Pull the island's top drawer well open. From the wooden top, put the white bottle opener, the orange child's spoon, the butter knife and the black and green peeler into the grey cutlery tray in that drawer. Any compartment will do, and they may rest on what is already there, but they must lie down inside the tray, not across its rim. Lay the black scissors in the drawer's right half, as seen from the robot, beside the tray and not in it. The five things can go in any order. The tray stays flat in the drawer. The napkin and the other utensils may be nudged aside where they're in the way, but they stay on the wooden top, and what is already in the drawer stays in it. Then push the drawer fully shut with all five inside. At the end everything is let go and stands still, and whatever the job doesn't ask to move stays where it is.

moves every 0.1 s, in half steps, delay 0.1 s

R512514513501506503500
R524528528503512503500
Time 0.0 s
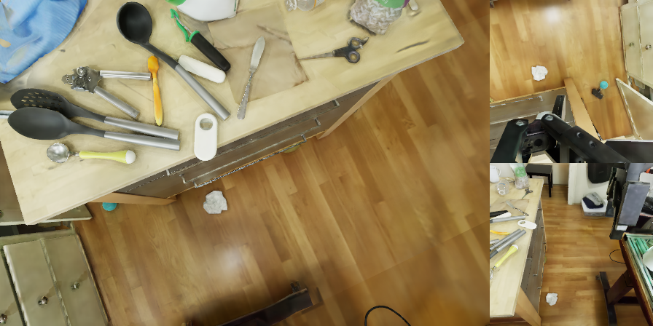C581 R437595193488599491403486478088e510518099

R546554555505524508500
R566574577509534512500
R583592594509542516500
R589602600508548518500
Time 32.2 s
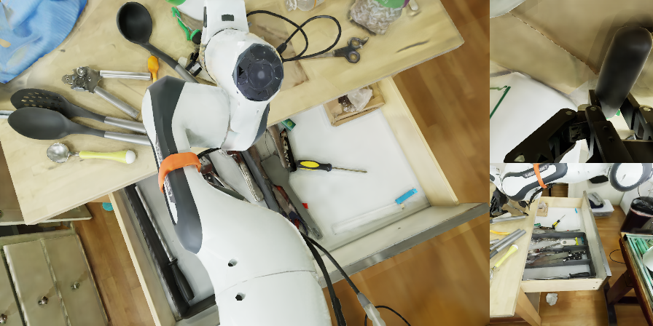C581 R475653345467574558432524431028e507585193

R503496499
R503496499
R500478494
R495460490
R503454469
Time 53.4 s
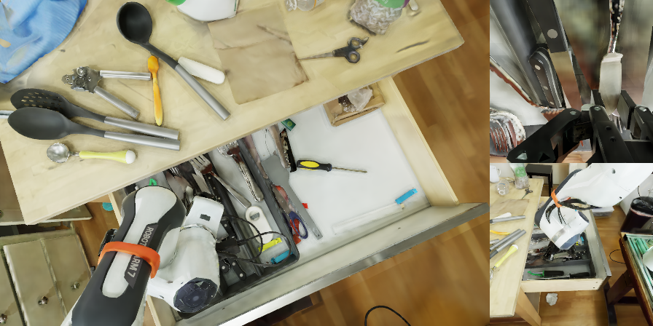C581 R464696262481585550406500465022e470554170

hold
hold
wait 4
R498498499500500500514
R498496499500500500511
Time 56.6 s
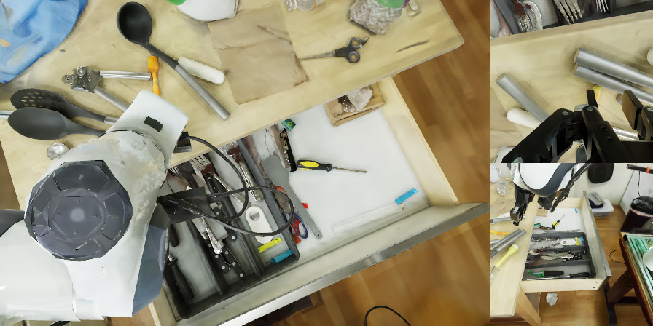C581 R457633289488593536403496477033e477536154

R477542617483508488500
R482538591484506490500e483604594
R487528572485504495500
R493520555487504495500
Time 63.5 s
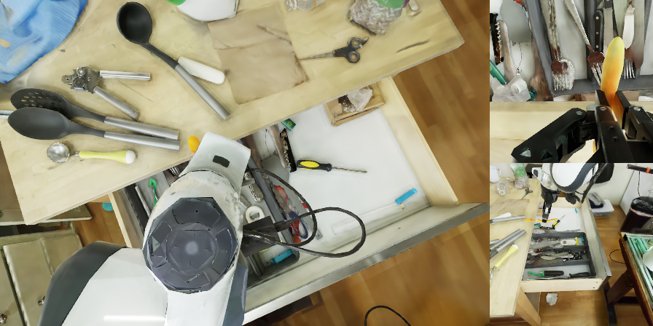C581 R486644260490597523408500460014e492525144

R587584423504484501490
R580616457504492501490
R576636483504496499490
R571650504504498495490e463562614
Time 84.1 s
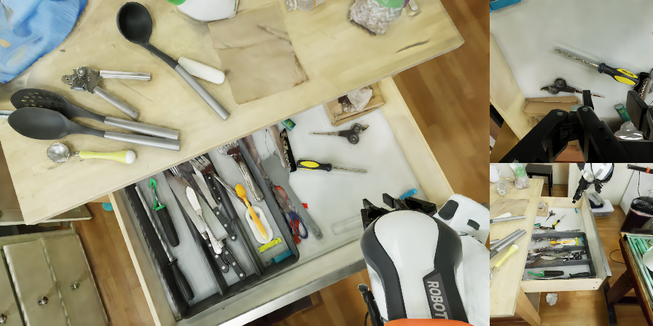C581 R567656250493592538404505472038e517528151

R423452308478488501485
R425462309478488501491
R426472310480488501483
R430478313480488501490
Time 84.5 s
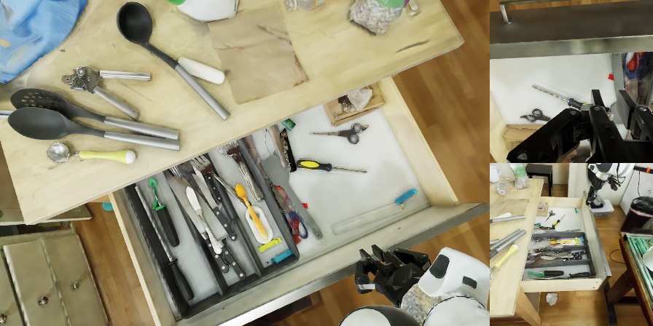C581 R559652224494597525406503466020e516520128

R438496324483490500484
R446512338485492499492
R456550375488494498490
R464582406490496498500
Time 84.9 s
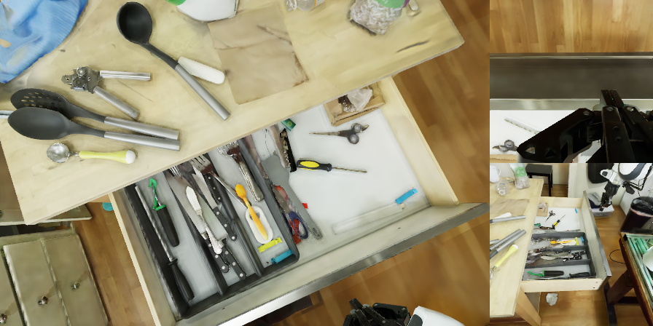C581 R551655201494599515408500461003e516518113

R479620452494498498500
R492648482
R502654501497496497500
R516654508495494492500e474558754
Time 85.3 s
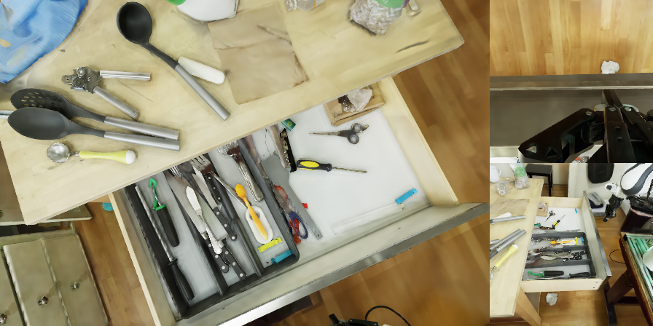C581 R545670194491598515407497463000e515519121

R523636513495494492500e473566726
R523620519495494492500e480570697
R518604519496494492500e488568662
R517586519496494494500
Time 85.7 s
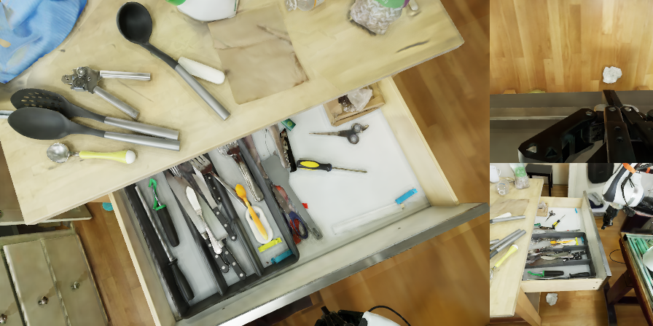C581 R546685194493599514407498463000e513524144

R517560517498494495500
R518540519
R517520519
R513510517
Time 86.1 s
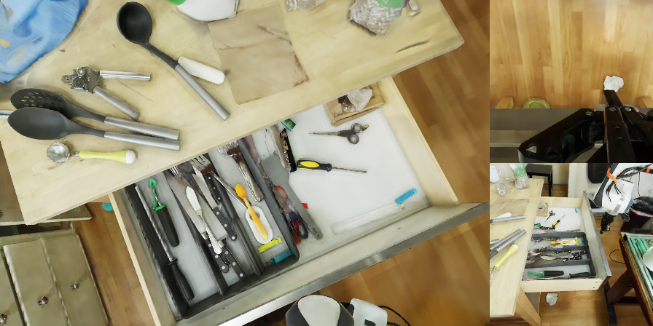C581 R547693194494599511408499461000e512529155

R512504515
R509502512
R509502512
R509502512
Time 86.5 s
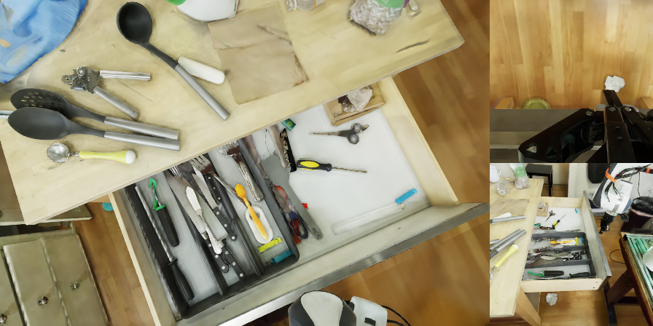C581 R547693195494599511408499461000e513530157

R507502509
R506502506
R503502503
hold
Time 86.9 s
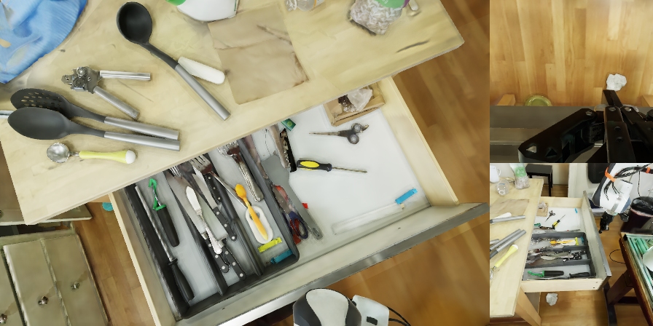C581 R548693196495599513408500460000e513531157

hold
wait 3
R494500511
R490498522
R487500525
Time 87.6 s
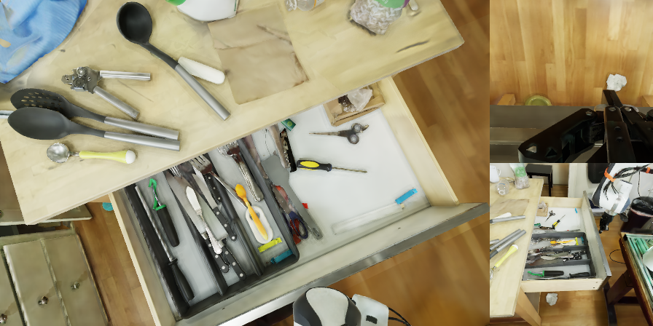C581 R548693197495599513408500460000e513531157

R486500527
R486502522
R484502520
R483502524
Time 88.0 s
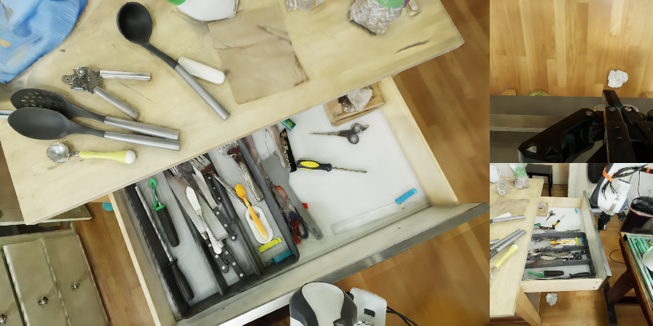C581 R547693201495599514409501460000e513531158

R482502525
R476502538499502502500
R470502553
R462500576503500503500
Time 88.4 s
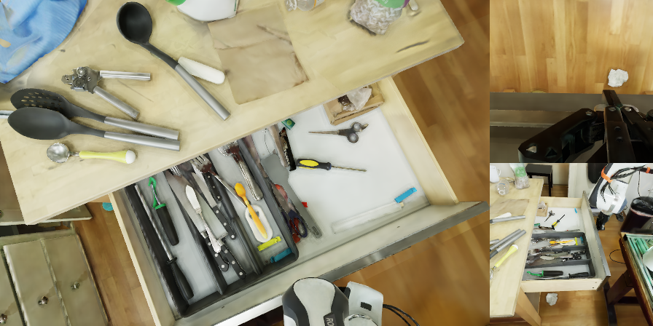C581 R546693203495599513408501460000e512532159

R453500594505500504500
R443500616509500505500
R438500631508500507500
R430500647510502508500
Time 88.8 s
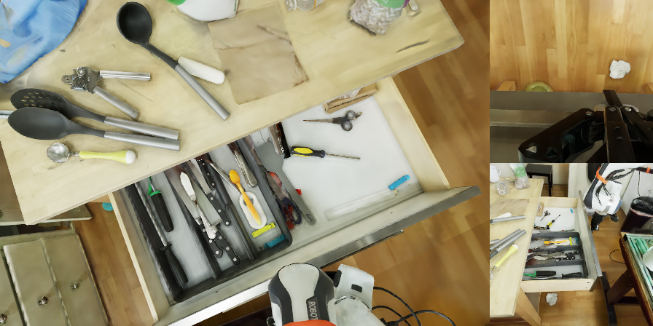C581 R540693215494598517409502460000e509534162

R426500656510502508500
R424500662510502508500
R424500664510500508500
R424500664509500510500
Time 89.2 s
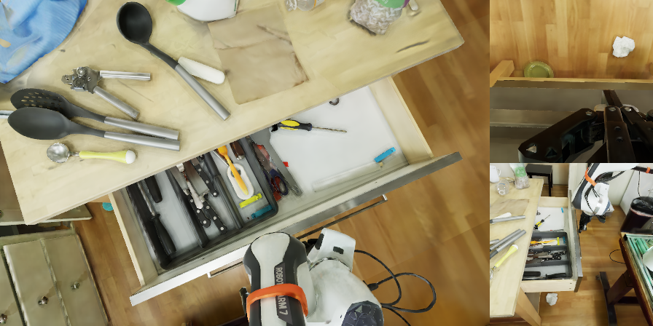C581 R531693236492597522408502460000e505539168

R427502661509500510500
R428504657508500507500
R431506656508500507500
R432508646506502506500
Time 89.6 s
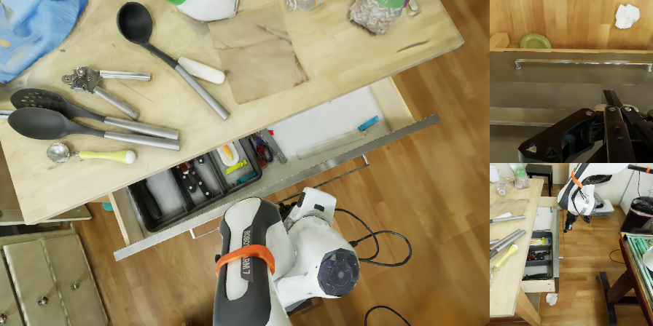C581 R521692259489595529408501460000e501545174

R437510639506502506500
R444510624504500506500e481562542
R449512611
R458512593501500504500
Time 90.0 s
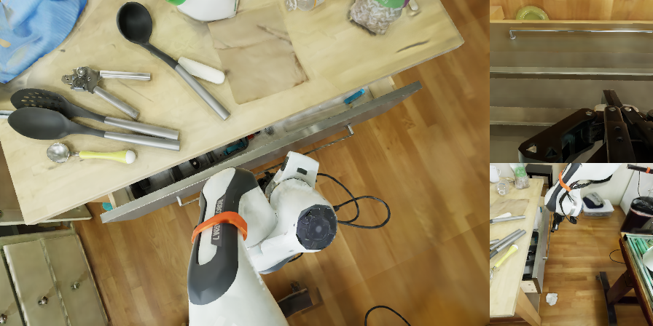C581 R513692278487593534408501460000e498553179

R463512578
R471512557499500502500
R475510544
R480510531
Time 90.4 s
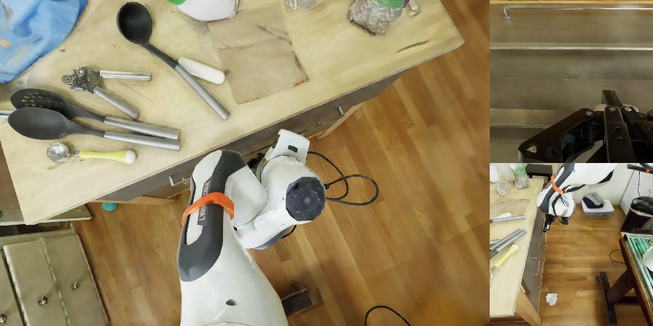C581 R509692288485592536408501460000e497558182

R481508523
R484506520
R486506516494500500500
R483504517
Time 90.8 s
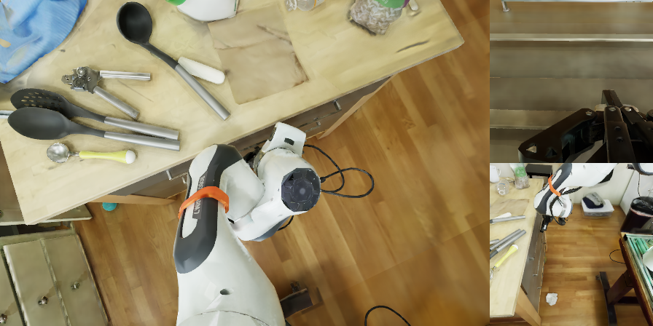C581 R508693291485592536408501460000e496560184

R482502519
R482500521
R479500522
R483500517
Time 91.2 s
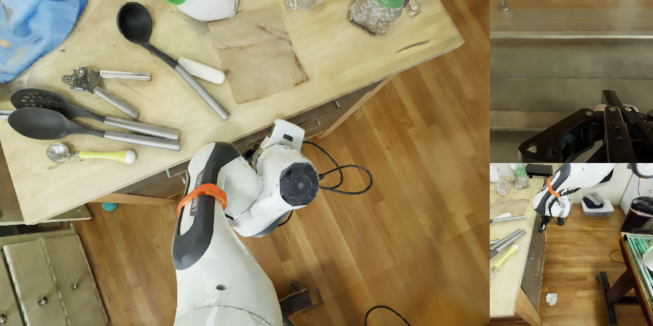C581 R507693293485592536408501461000e496562184

R484500514
R487500508
R487498508
R487498506
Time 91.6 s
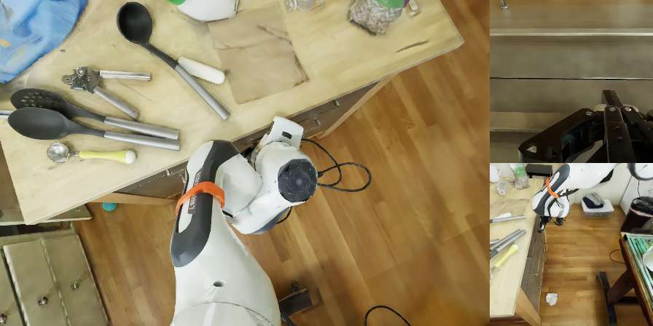C581 R507694294485592536408501461000e495563185

R487498506
R487498506
R487498508
R487498508
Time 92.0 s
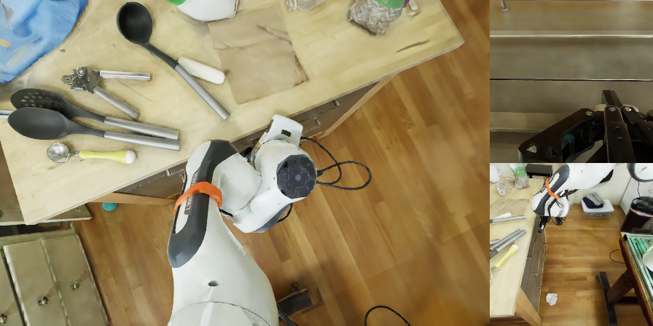C581 R507694294486593534408501460000e494563185

R487496506
R489494507
R491494507
R491494507
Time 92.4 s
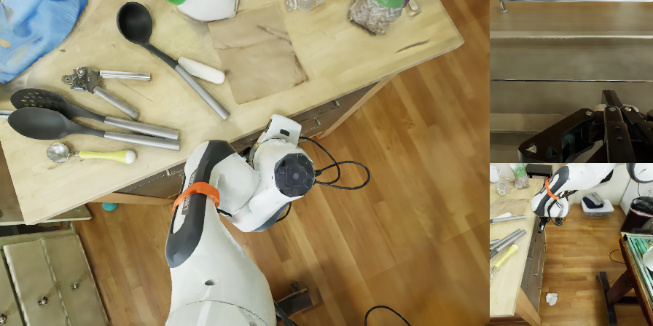C581 R506694294486593533408500461000e494563185

R501492485501500503514
R509488465501500503512
R525466430502500501540
R543442399502500501535
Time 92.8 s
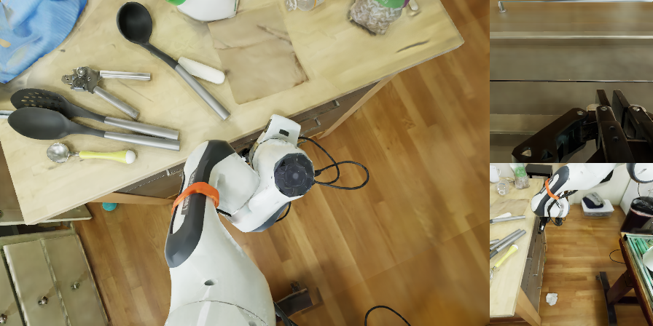C581 R506694293486593534408500461014e494561184

R547424387502498501540
R541414387501498503540
R532422401499498502540
R523436413499498502540
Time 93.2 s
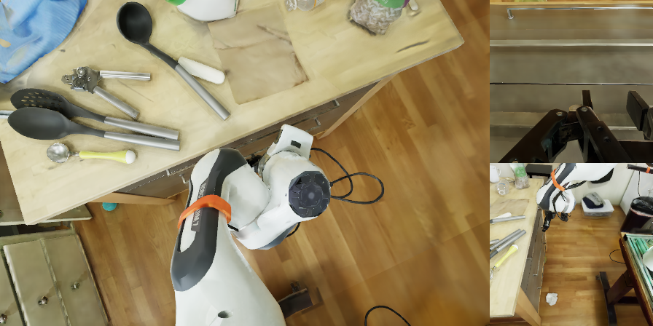C581 R511684285486593535408500461051e496553179

R517456423498498499538
R516472431498496499528
R515486440499496497519
R515494446497496497510
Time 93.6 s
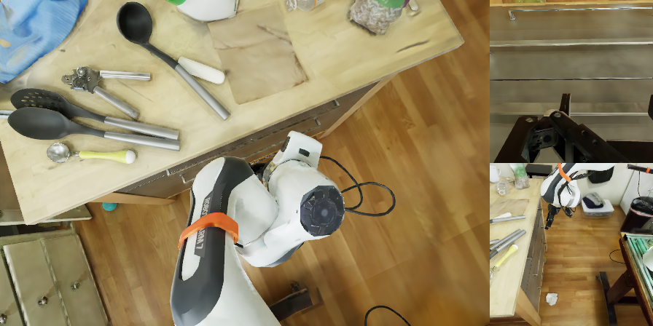C581 R512679281485592535408499462088e497547175

R515496452
R514498456
R515496459
R515496459
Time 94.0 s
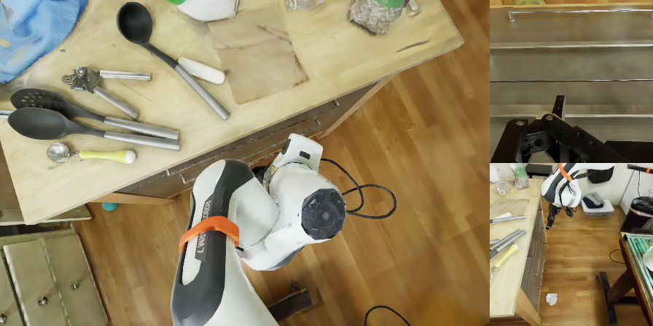C581 R512679280485592535408499461088e498545173

R514496461
R510500465
R507504475
R504506484
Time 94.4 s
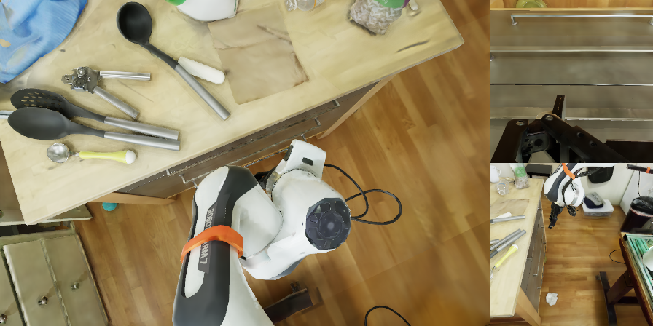C581 R513677276485593534408500460088e498543172

R501506496
R499506502
R498504506
R497504508
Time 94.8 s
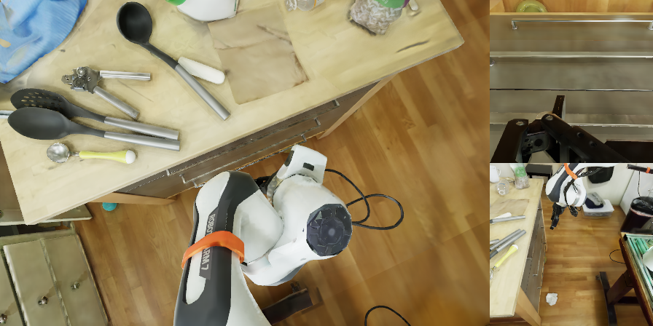C581 R514678274486593534408500460088e498543171

R497504508
R500504506
R502504507
R502504507
R502504507
R502504507
R502504507
R502504505
R501504504
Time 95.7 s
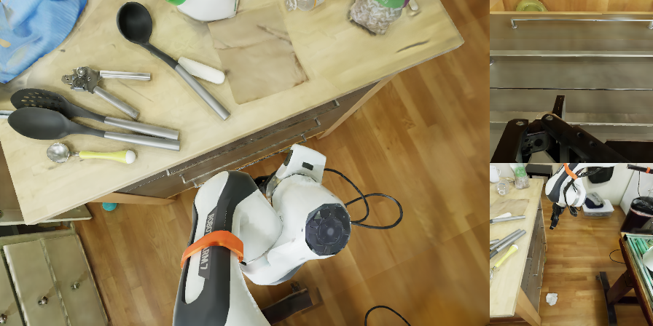C581 R514678275485593534408500460088e498543171

hold
hold
hold
hold
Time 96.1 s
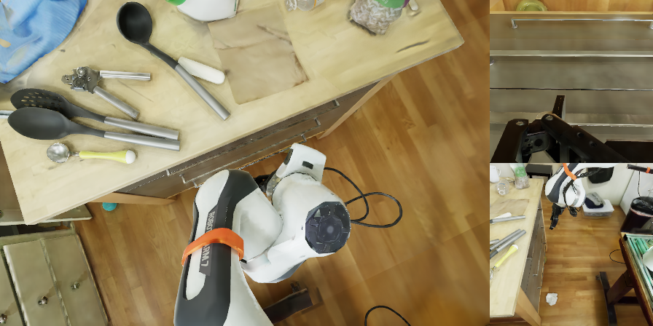C581 R514678275486593534408500460088e498543172

hold
hold
hold
hold
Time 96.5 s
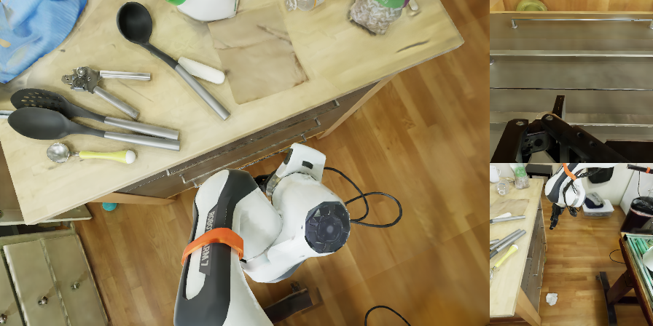C581 R514678275486593534408500460088e498543172

hold
hold
hold
hold
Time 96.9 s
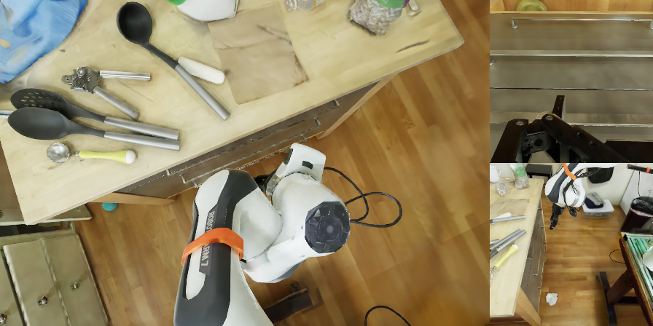C581 R514678275486593534408500460088e498543172

hold
hold
hold
hold
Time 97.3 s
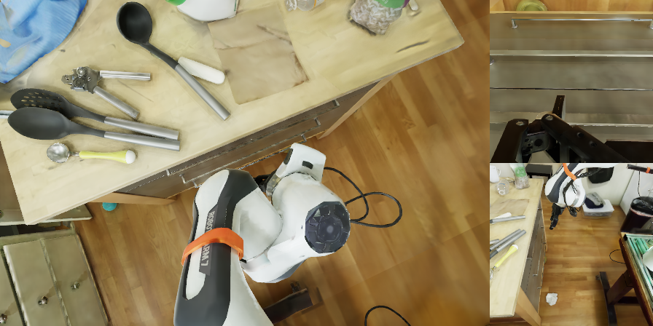C581 R514678275486593534408500460088e498543172

done
